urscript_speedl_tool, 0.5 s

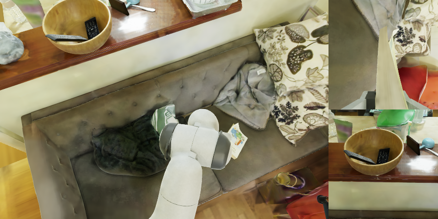R 329 1176 342, 84 54 8, 53 -84 5, 18. Camera 1526, 0 91 42, 100 0 0

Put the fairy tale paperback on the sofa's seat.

speedl(in_tool([-0.014, -0.114, 0.087, -0.08, -0.03, 0.02]), a=5)
rq_move(255)
